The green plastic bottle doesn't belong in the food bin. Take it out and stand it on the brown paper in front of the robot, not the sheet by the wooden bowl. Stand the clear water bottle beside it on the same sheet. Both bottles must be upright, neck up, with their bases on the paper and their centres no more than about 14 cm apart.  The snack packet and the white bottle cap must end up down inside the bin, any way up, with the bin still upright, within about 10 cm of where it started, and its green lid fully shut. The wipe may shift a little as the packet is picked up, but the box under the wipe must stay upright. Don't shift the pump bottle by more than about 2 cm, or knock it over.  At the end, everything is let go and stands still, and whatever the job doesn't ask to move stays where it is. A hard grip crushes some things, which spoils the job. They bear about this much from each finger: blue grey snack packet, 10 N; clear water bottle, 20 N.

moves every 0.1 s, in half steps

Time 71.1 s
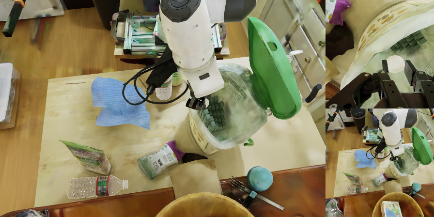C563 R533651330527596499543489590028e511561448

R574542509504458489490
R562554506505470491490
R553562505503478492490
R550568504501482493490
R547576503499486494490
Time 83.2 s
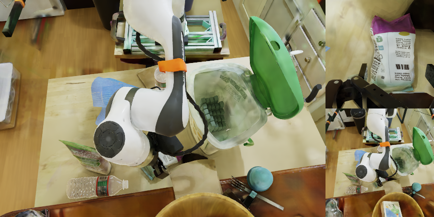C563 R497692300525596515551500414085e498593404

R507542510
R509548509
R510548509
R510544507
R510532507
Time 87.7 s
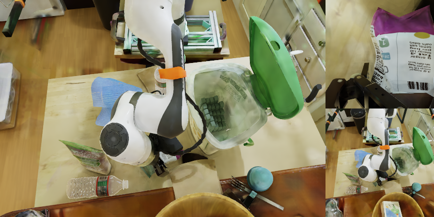C563 R497700303526596514552498414079e498593404

R485436526
R488452523
R491474519
R494488516
R495496513
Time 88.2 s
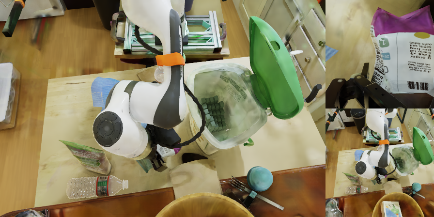C563 R496693305526596513552498414079e498588408

R495498509
R494496507
R495494504
R495494504
R495494502
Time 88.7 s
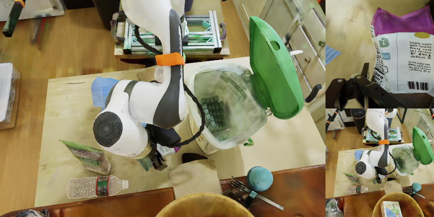C563 R496693306526595515552499415079e498588408

R496496500
R497498497
R498500496
R500500496
R499500494
R500502496
R500502496
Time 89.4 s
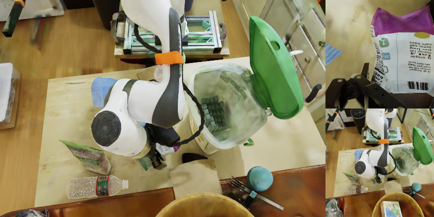C563 R495692306526595515552499415079e498588408

R500504496
R498504496
R498504496
R498506496
R499506498
R499506498
R499504498
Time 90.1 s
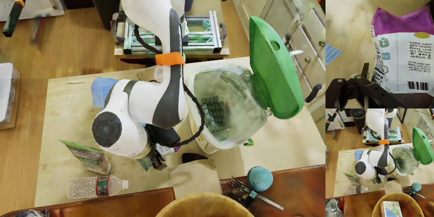C563 R495693306526595515552499415079e498588408

hold
hold
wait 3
R498480501
R496460500500498500500
R493426505497486497500
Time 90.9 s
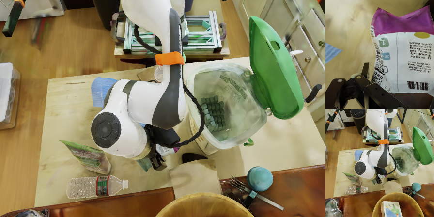C563 R495691305526595515553499415079e498588408

R490398513494476496500
R495376524492462492500
R499366533489454490500
R515372539488450488500
R528384544488446488500
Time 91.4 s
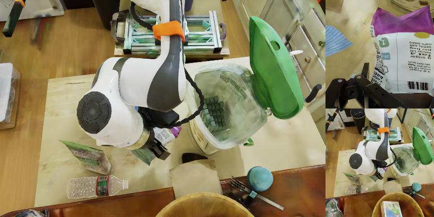C563 R495670308527595517571492430079e498583412

R546400550490446487500
R558410551491444489500
R567426553491446489500
R572436553491448489500
R559456548492460492500
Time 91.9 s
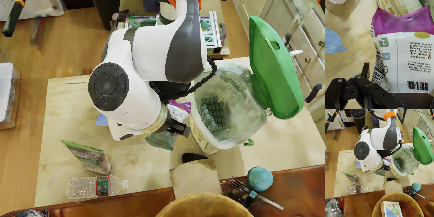C563 R507655314528594520589483457079e501577418

R560466552492460492500
R567470558493460494500
R562476556493464494500
R570476559493462494500
R574478563493460494500
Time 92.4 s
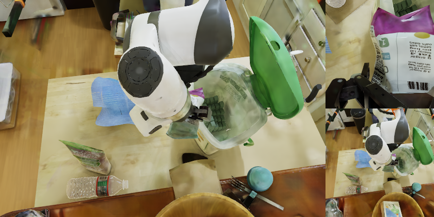C563 R519649319528593523595477479079e504574422

R569482561495462493500
R573486562495462493500
R578488562494462492500
R574490559494464492500
R580498561494464492500
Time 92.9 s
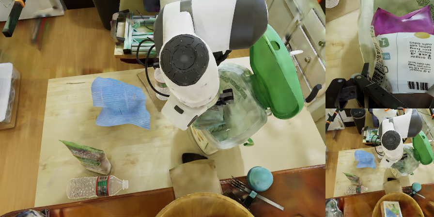C563 R533647326526593527596472502079e507571426

R582504562494462492500
R571508556496470491500
R563532549497476493500
R553554540495482493500
R537550529496490495500
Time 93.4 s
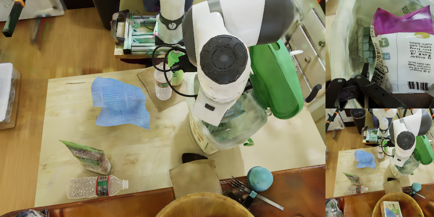C563 R545650333524592532593469518079e510570428

R532566523494494496500
R528574518494498496500
R524566514494500496500
R524572514495500498500
R525570511493500499500
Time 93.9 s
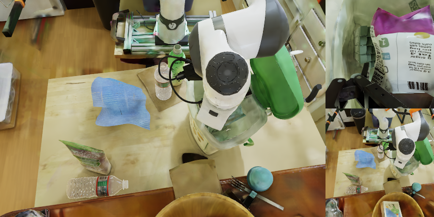C563 R548661335523592532593469520079e511570427

R523564507494500501500
R519560509494500501500
R516552506495500502500
R511546506495500502500
R509540505493500503500
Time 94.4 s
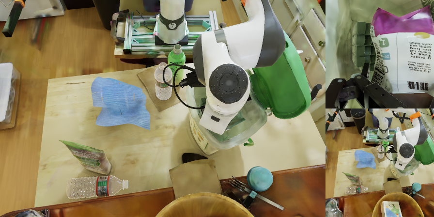C563 R551670335523592532593470520079e512571426

R506534504493500503500
R504530505493500503500
R504528505495500502500
R504530505495500502500
R504530505495500502500
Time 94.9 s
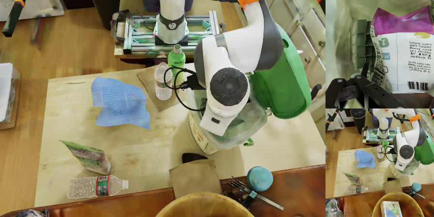C563 R551674335522592531593470521079e512571425

R504526505495500502500
R504520505495500502500
R503514503495502502500
R503512503495502502500
R502508505
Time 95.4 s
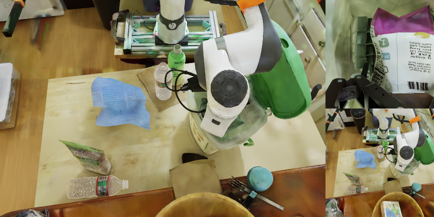C563 R552677335522593530593471521079e512571425

R501504506
R499498507
R496494506
R496492506
R497494503
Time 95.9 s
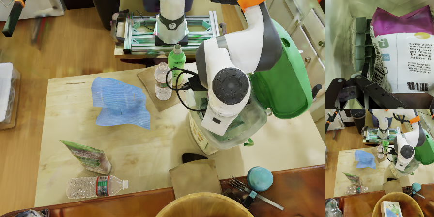C563 R552677336521593529594472521079e512571426

R498496501
hold
hold
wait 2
R501502497500498500506
R501502497500498500506
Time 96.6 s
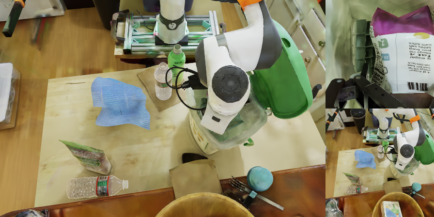C563 R552677336521593529594472521083e512570426

hold
hold
hold
hold
hold
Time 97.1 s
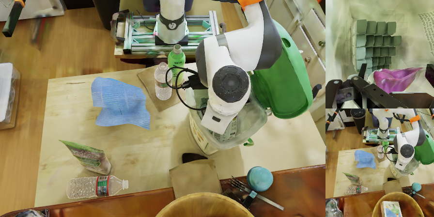C563 R552677336521593529594473521085e512570426

hold
hold
hold
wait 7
R499480498
R496462500501500497500
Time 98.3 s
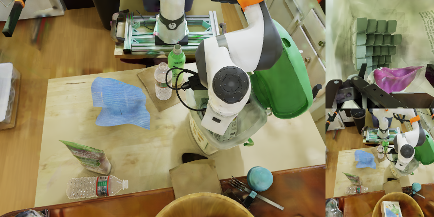C563 R552676335521594529594472521085e512571426

R491434500502500495500
R485412506503500492500
R477384508505500491500
R473364512505502491500
R475344513502502490500
